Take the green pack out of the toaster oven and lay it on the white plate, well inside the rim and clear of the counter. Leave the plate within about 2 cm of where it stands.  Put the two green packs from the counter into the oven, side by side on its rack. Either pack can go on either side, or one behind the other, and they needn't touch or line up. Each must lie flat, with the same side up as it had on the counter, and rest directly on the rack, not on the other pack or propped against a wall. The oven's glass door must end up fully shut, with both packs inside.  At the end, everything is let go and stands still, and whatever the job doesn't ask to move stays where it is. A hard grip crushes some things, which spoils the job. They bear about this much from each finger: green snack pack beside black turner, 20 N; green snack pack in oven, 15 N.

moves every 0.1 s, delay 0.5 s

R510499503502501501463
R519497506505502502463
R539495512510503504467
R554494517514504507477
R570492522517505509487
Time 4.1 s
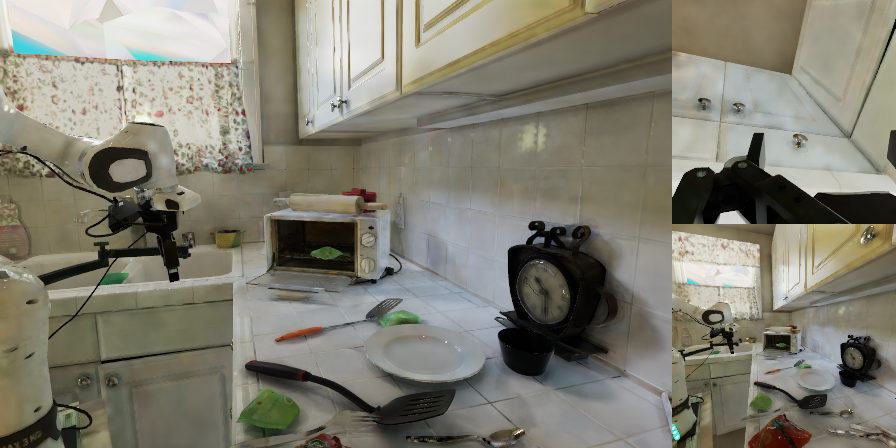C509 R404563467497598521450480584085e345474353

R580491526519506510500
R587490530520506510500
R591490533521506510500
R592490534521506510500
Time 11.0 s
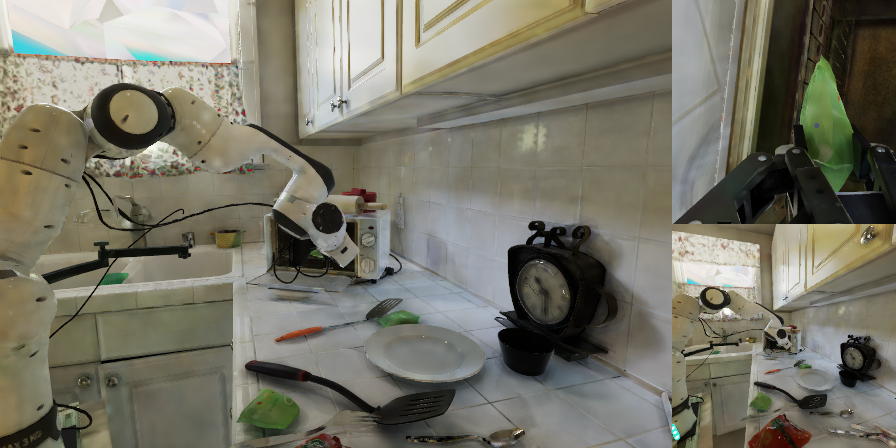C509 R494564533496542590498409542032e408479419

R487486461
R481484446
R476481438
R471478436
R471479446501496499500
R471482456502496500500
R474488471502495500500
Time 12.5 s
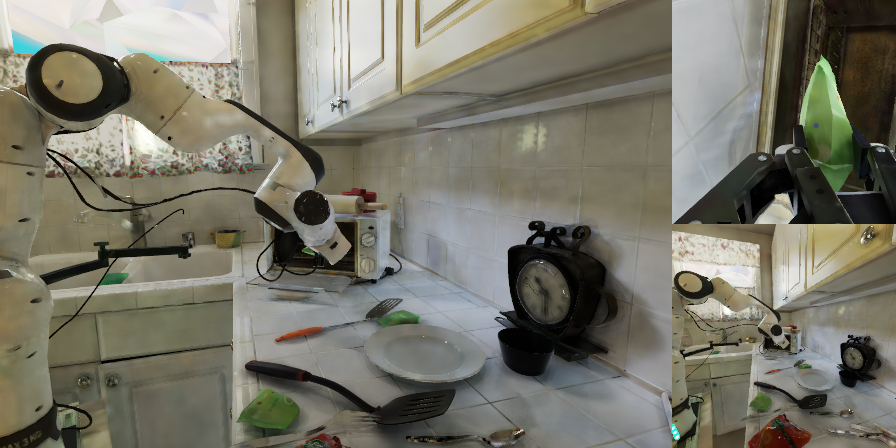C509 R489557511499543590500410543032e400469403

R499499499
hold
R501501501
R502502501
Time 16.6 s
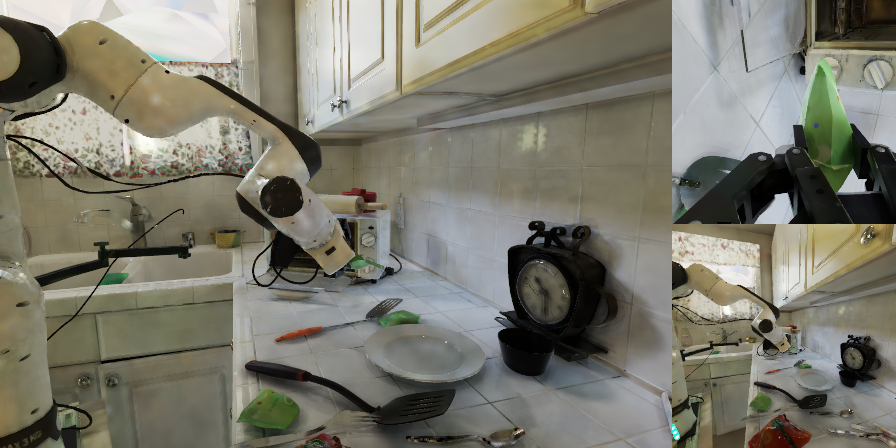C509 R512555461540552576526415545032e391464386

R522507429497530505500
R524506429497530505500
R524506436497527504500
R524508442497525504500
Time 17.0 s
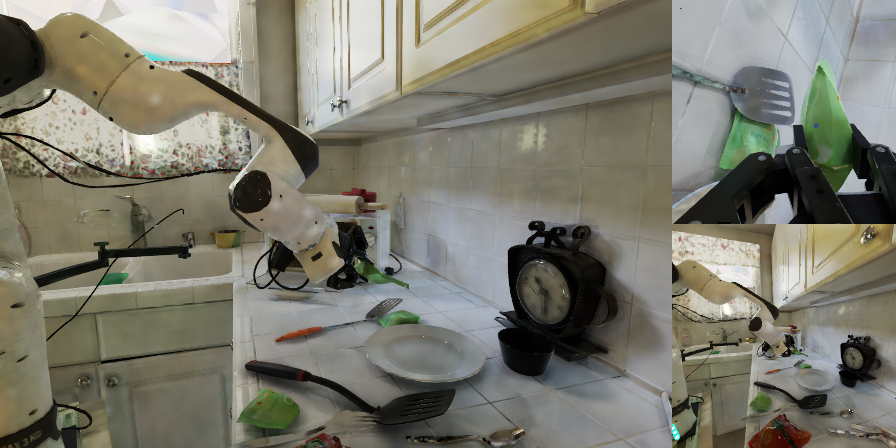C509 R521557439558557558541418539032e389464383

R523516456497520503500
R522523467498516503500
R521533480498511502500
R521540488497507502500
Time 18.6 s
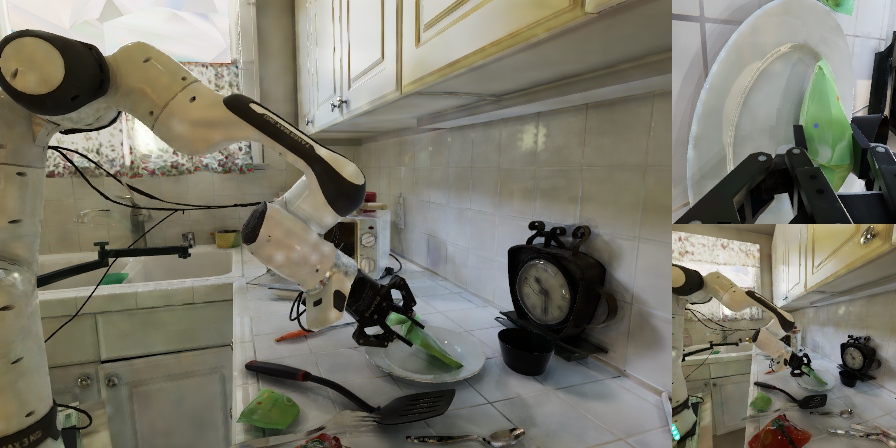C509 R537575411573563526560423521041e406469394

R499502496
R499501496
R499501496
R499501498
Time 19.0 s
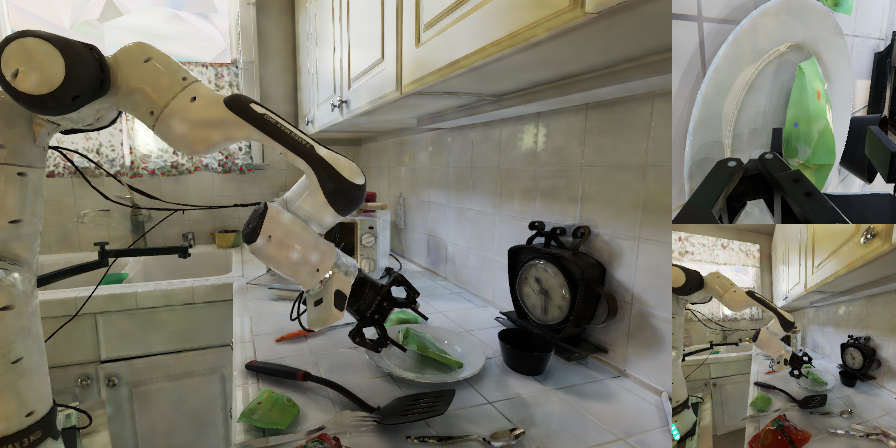C509 R537575411573563526560423521062e406469394

hold
R498501501
R498501502
R498500502
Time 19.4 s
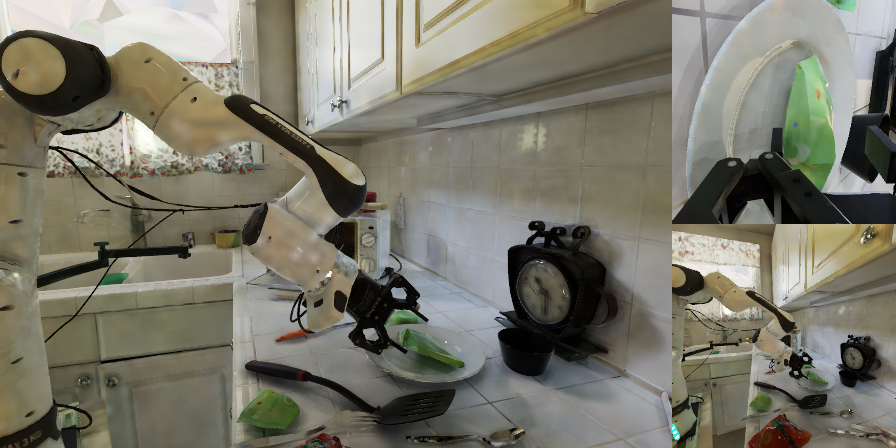C509 R537575410573563525560423521062e406469395

hold
hold
hold
hold
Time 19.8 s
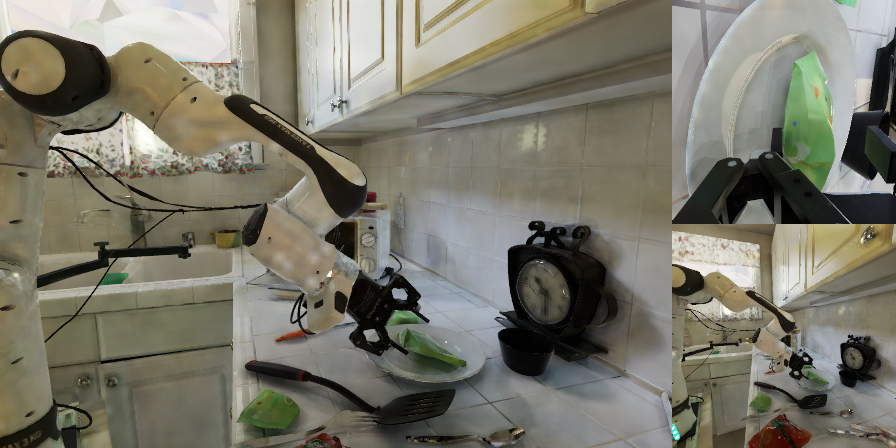C509 R537575410573563525560423522062e406469395

hold
R493500497
R487499495
R479493493
R474484492
R467470490502499499500
R461459488503498500500
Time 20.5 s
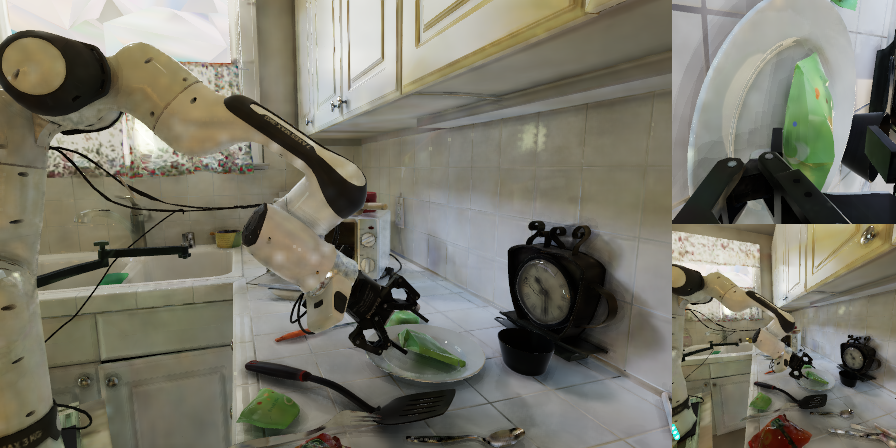C509 R537576410573563525560423521062e405469394

R458458488508492501525
R457461489514487502525
R456467491519482505521
R461479496518484505512
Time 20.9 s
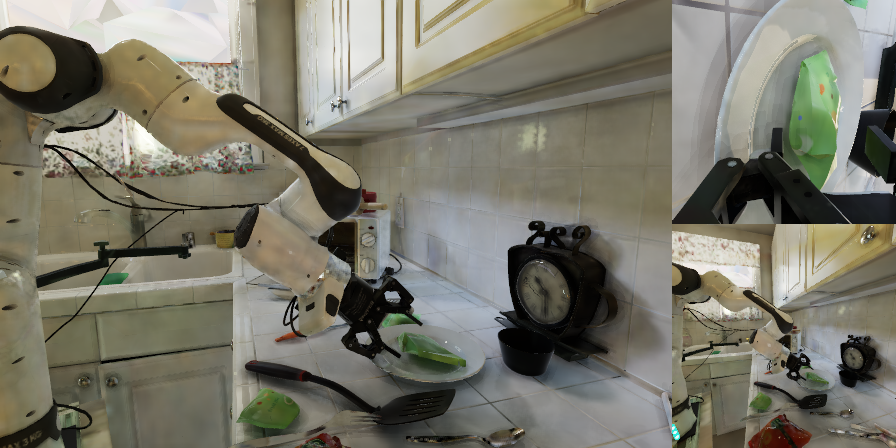C509 R532575408573564525560423521062e401467391

R457480496520482508500
R459482497515483513500
R461482494510485518500
R468484494504490519500
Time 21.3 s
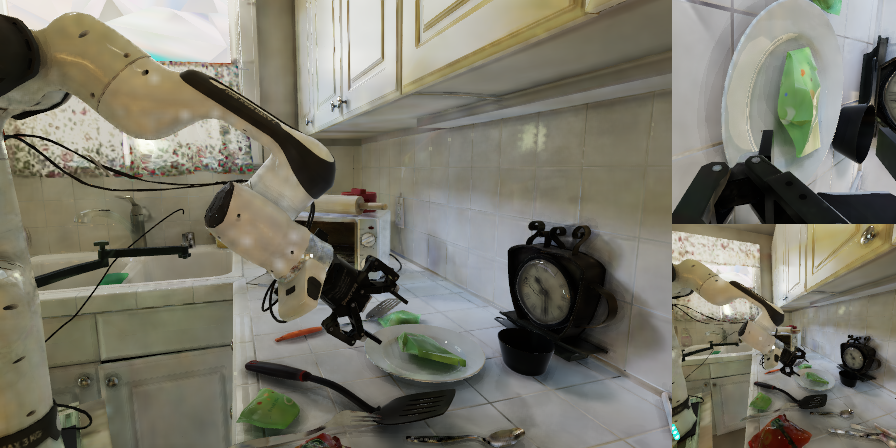C509 R524564404569562537558422522084e390464380

R475487495500493517500
R477490494495496520500
R478490493491497523500
R476490489483502528500
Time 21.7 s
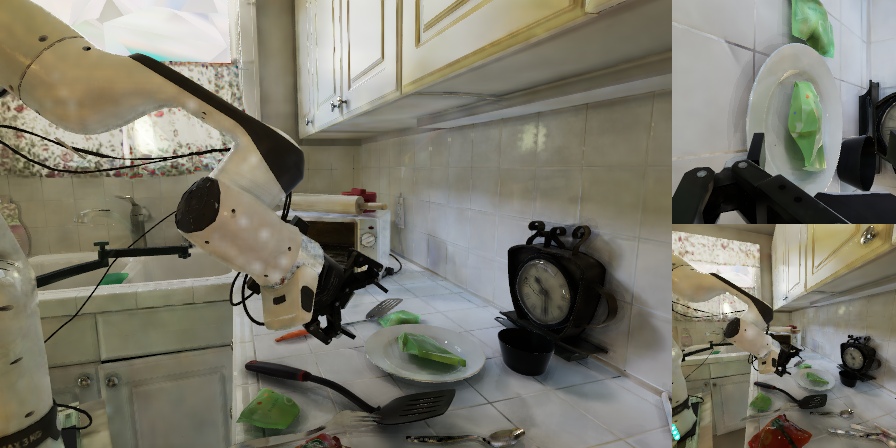C509 R512560401551562560564426522087e378464369

R475490486476506531500
R475491484470511531500
R476493483465515530500
R479494482461520525500
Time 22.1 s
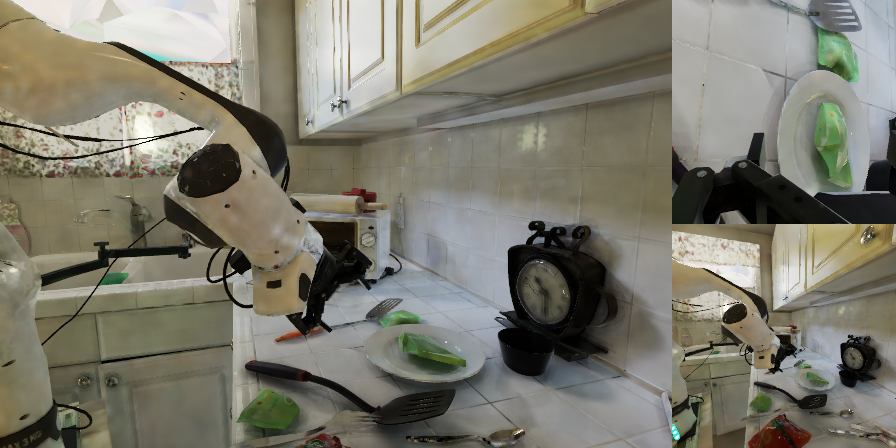C509 R504558400533573560576442530087e374464368

R481496480459523521500
R484498480457527513500
R486498480456528508500
R488498480456529503500
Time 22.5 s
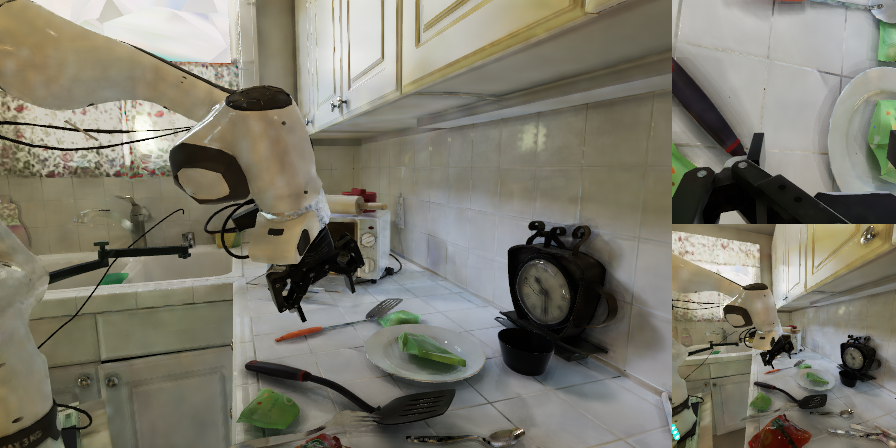C509 R494556397510593534591477535087e372463372

R489496481456528499500
R493495483460525497500
R496495485464523497500
R500502484472518497500
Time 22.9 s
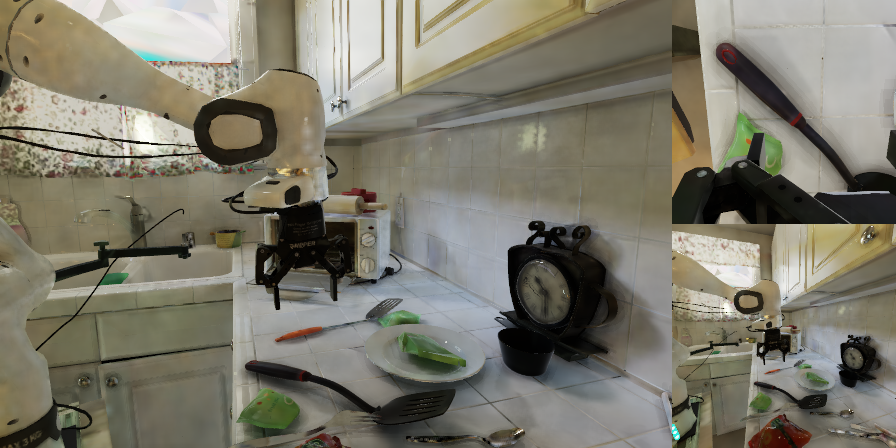C509 R487557394499600497598501521087e372463377

R503510483478514497500
R506514483485510497500
R506514484490507498500
R506507488494504498500
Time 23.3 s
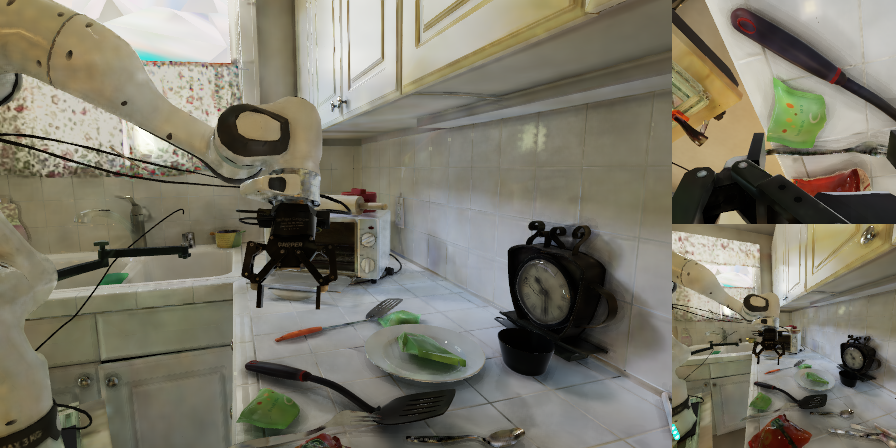C509 R481558391493591459600505495087e376462382

R506501492495502497500
R506496495496501497500
R506495497497501496500
R506495497497501496500
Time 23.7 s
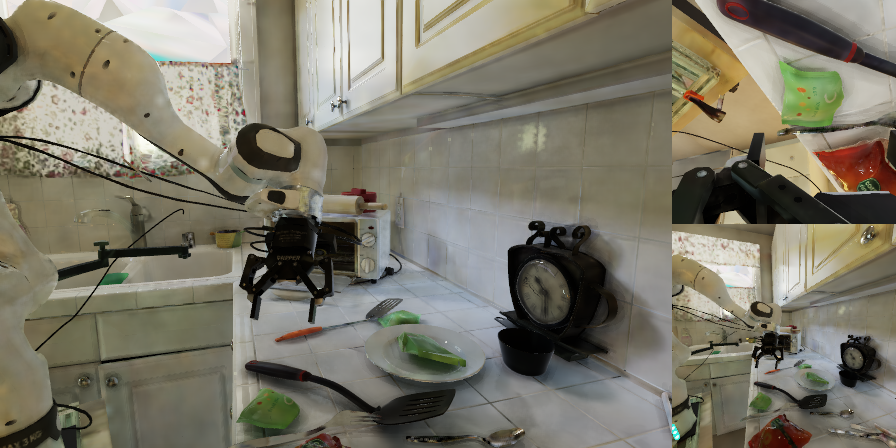C509 R480563387488583446599504484087e382463385

R506495497497501496500
R505495498497500497500
R504496499
R503497500
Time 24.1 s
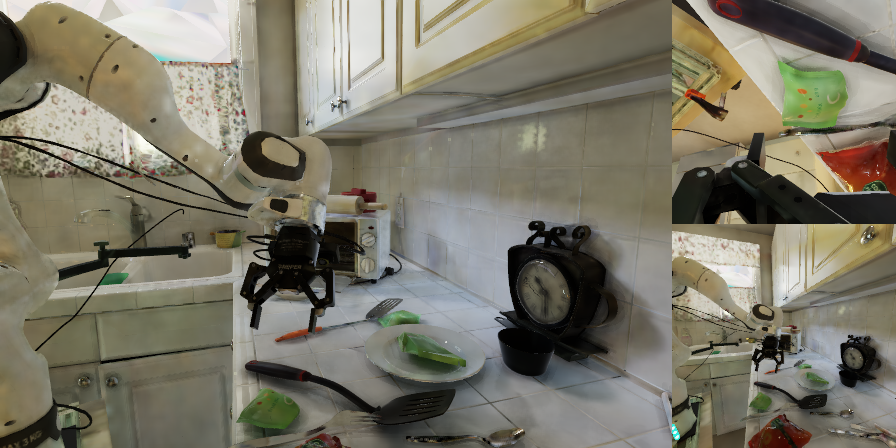C509 R480564386487583445598504483087e384463385

R502498500
R502499500
hold
hold
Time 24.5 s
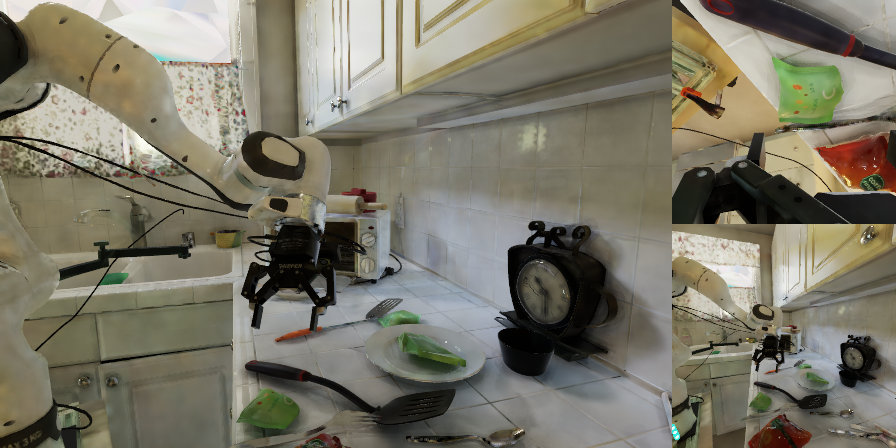C509 R481563385489582443598501482087e383463386

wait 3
R499509494
R497518488499500501500
R495533478498500501500
R493547471497499501500
R492550471497500501500
R492548473
R493541480
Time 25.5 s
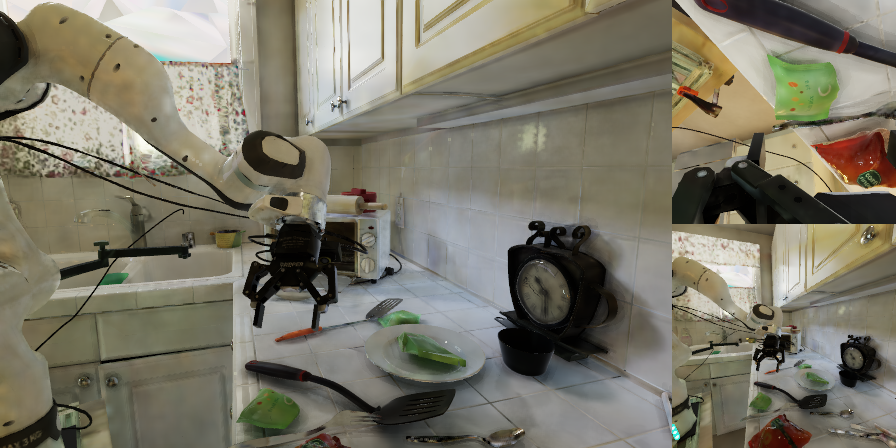C509 R481563384490581443598500482087e384463386

R495535484
R496529488
R497526490
R497519494
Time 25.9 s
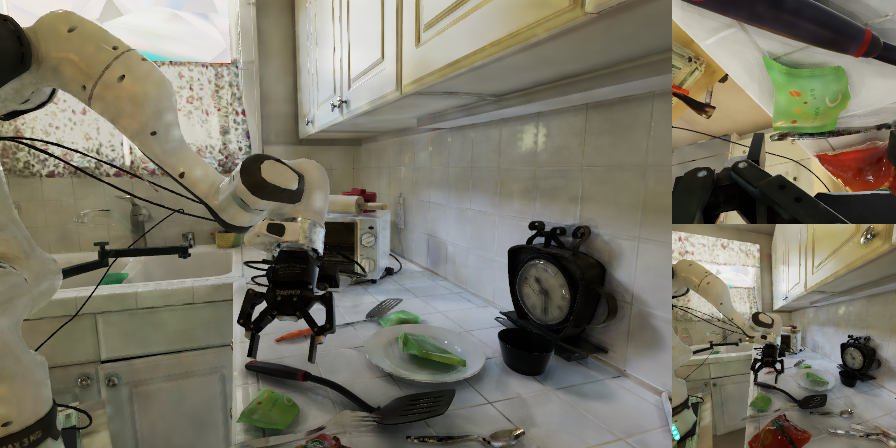C509 R480577375489579440598501483087e387463386

R498513496
R498509498
R499506498
R499506498
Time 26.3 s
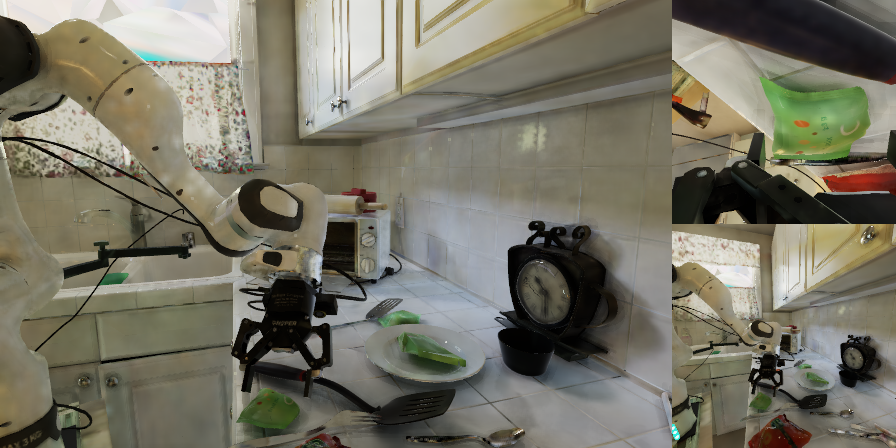C509 R479584372489579439598501483087e390464386

R499506498
R498505499
R498504500
R499502501
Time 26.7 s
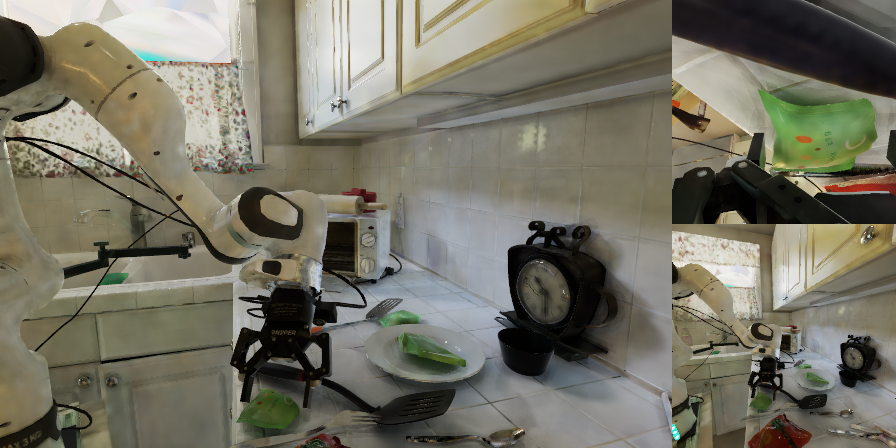C509 R479586371489579440598501483087e391464386

hold
hold
hold
hold
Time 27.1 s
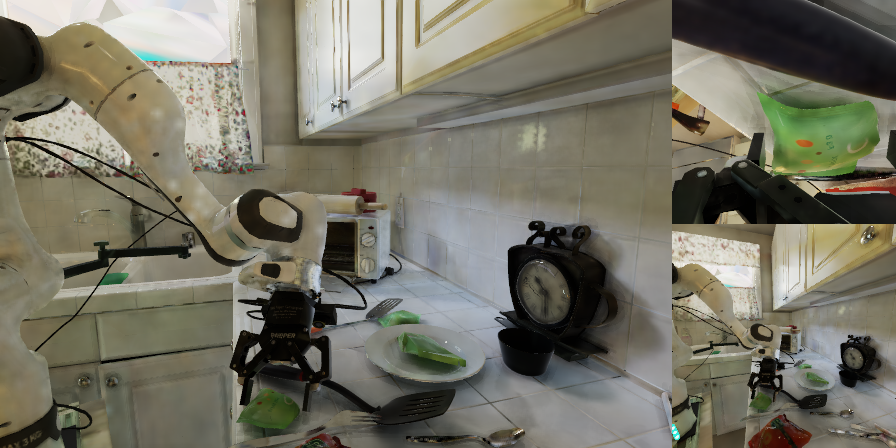C509 R478587371489579440598501482087e391464385

hold
hold
hold
R500500503
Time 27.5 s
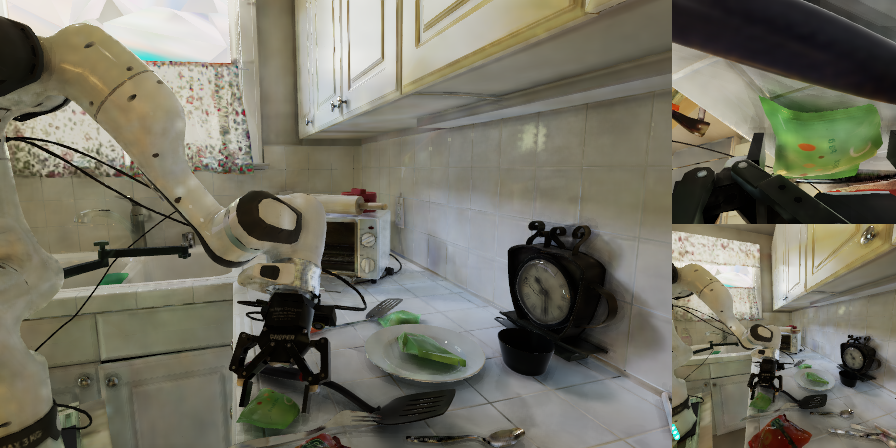C509 R478587371489579440598501482087e391464385

R500500506
R500500506
R500500504
R500500502499500500485
R500500501499500501485
R500500501499500501488
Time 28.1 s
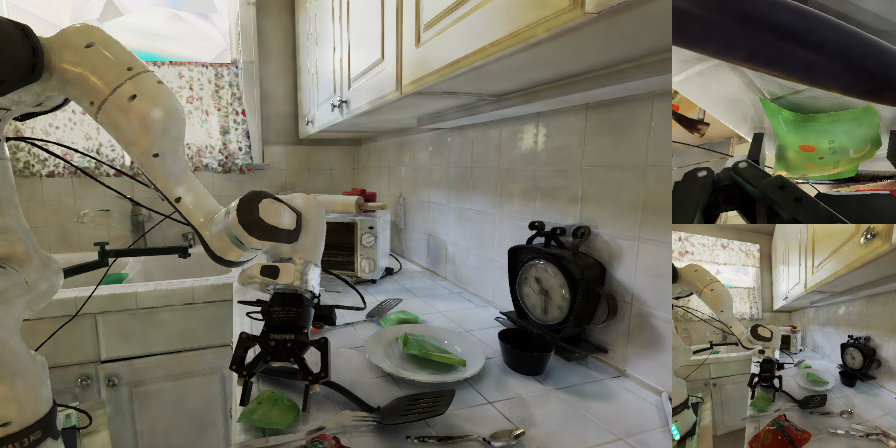C509 R478587372489579440598500483087e391464385

hold
hold
hold
R500491501
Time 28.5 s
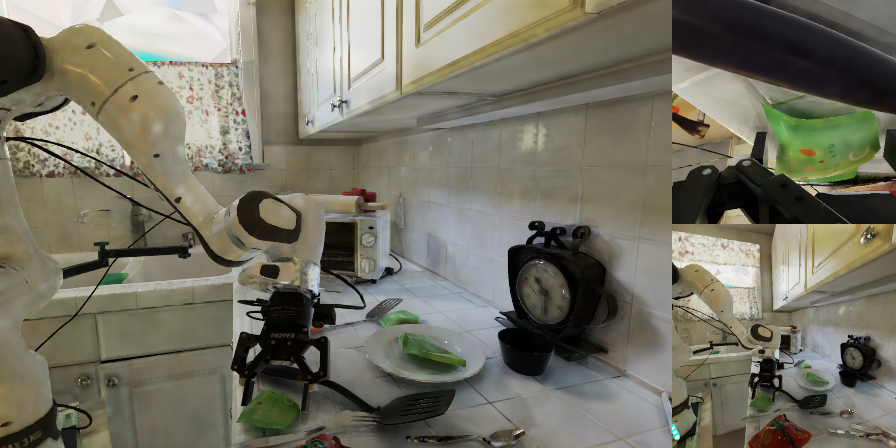C509 R478587372489579440599500483073e391464386

R500482501
R500464503
R500449505501499501500
R498447512506494503500
R496452517510490504500
R494464524515483507500
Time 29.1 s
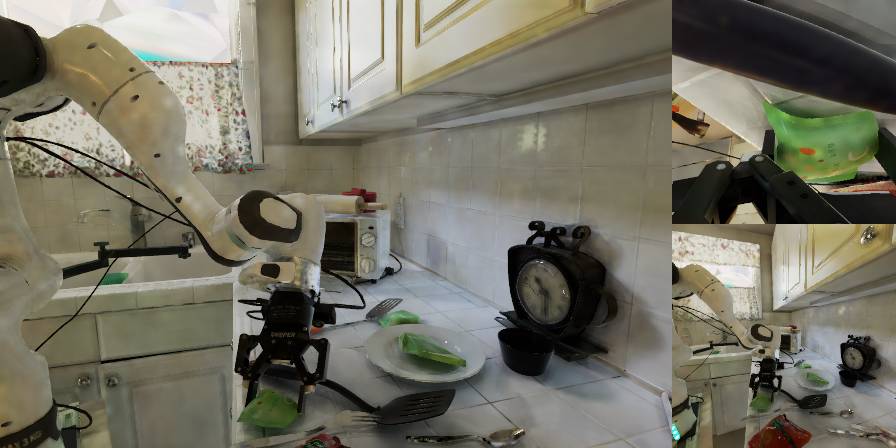C509 R479586373489578439598500483071e390464386

R494475530519478510500
R494481537524472512500
R497485541528468513500
R500486543531465512500
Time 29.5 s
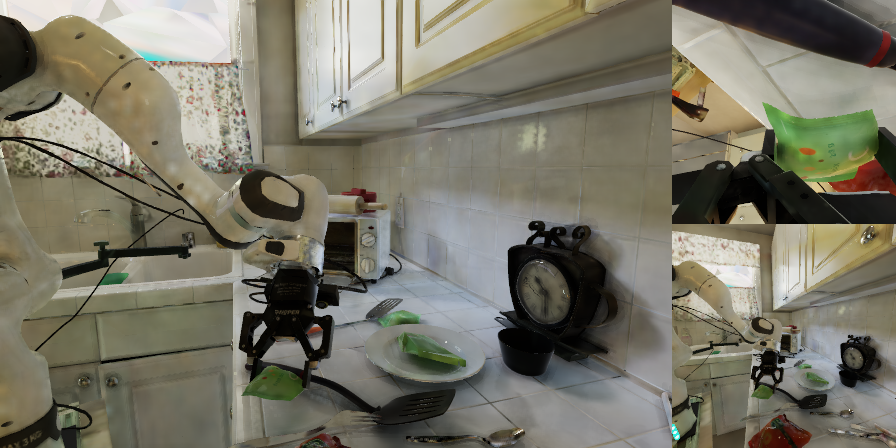C509 R481575375491580441599501486071e386463385

R501485544531464512500
R502484545531464510500
R503483547531463509500
R504484549531462505500
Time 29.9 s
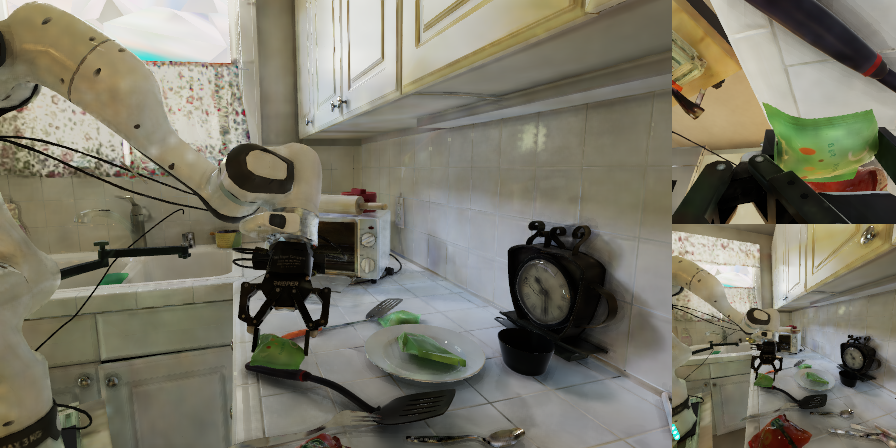C509 R479569387493591458597515516071e378463383

R505484550531462502500
R505484550530462497500
R505483550530463493500
R505483550530464489500
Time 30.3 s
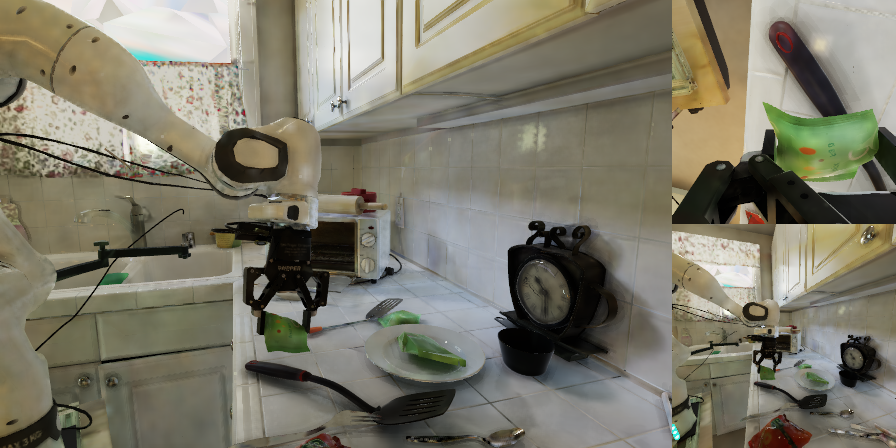C509 R479567400490598484582517554071e376462380

R504483549530465487500
R502485548529466485500
R501485548529467483500
R501486549527468481500
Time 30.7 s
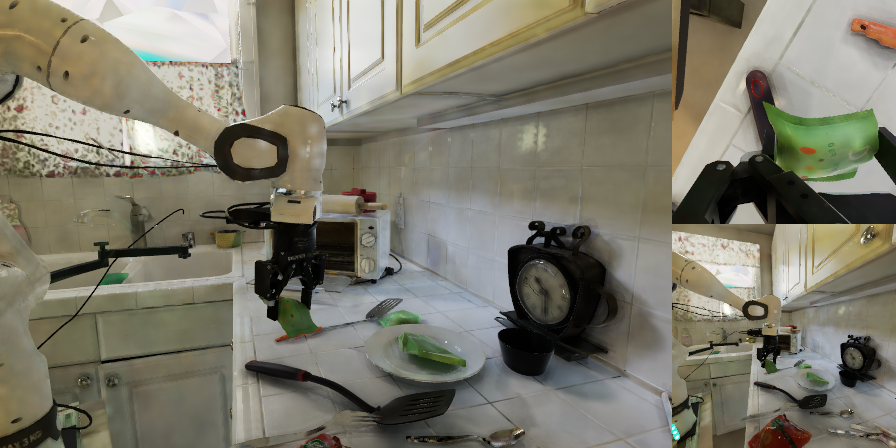C509 R480565414490599507560500580071e376463378

R501486549526469479500
R501486550525471476500
R502487550524472474500
R503488550523475471500
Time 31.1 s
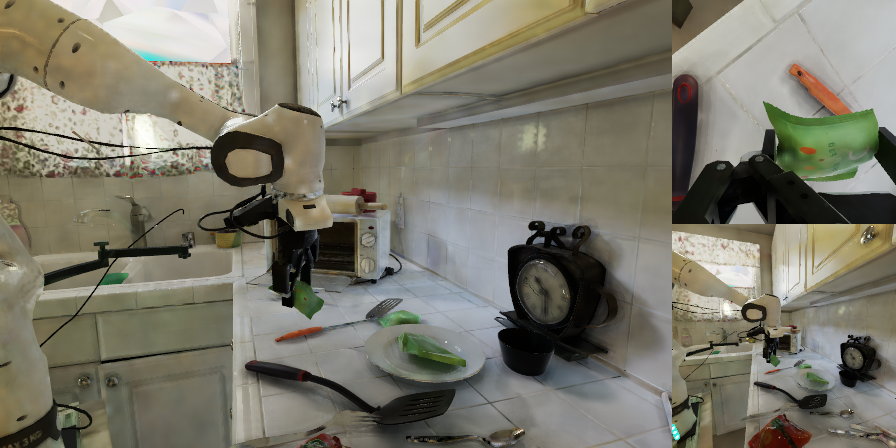C509 R482561432494593535522467592071e377463376

R504489549522476470500
R505491550519478468500
R507492550517479467500
R508494551513482465500
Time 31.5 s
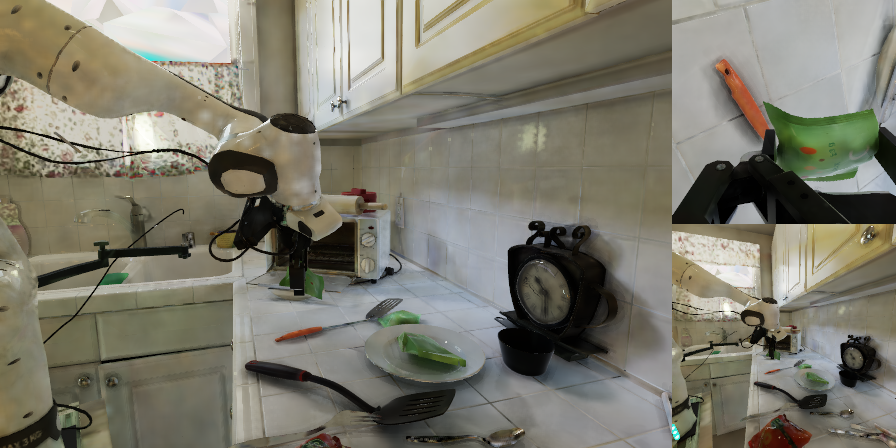C509 R482559447497584554490446584071e378463375

R510495551510484464500
R511496551506487463500
R512496551503490463500
R514495551500492462500
